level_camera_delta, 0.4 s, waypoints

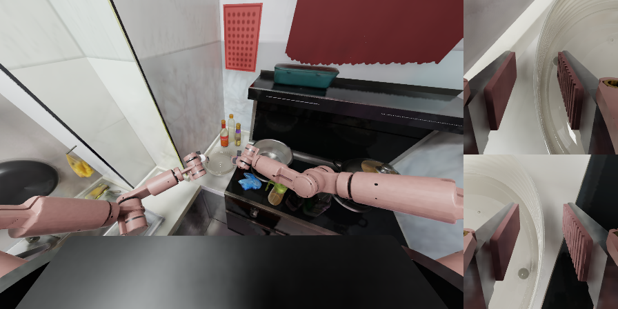R 32 661 601, -5 67 74, 99 11 -4, 31. L -197 660 572, -7 78 62, 96 -11 24, 30. Base. Camera 726, 0 72 69, 100 0 0

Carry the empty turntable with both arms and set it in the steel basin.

R500504500500500500499 L500504501500500500499 B500500500
